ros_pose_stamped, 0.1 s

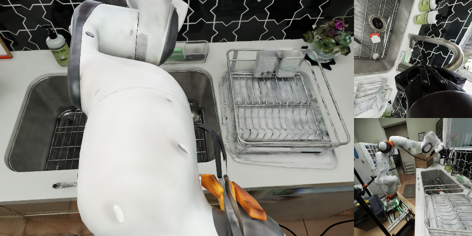R 611 -406 543, 56 -37 -74, 71 -24 66, 1. Camera 134 -13 995, 35 -39 -85, -75 -66 -1
pose: {position: {x: 0.6106, y: -0.4063, z: 0.5430}, orientation: {x: 0.775, y: 0.518, z: 0.141, w: 0.334}}
gripper: {position: 0.0006}

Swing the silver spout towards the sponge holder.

pose: {position: {x: 0.6225, y: -0.4094, z: 0.5675}, orientation: {x: 0.764, y: 0.524, z: 0.143, w: 0.349}}
gripper: {position: 0.0003}
